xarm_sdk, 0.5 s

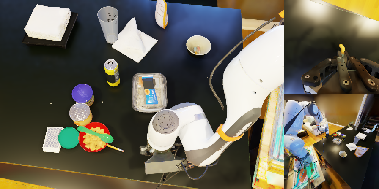R 492 354 38, 1 1 -100, 89 46 2, 11. Camera 463 601 1011, 16 -43 -89, -93 -36 1
arm.set_servo_cartesian([491.8, 354.4, 37.9, 179.1, -0.2, 117.3])
arm.set_gripper_position(104)

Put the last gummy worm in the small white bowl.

arm.set_servo_cartesian([484.8, 271.7, 103.3, 180.4, -0.4, 117.2])
arm.set_gripper_position(4)
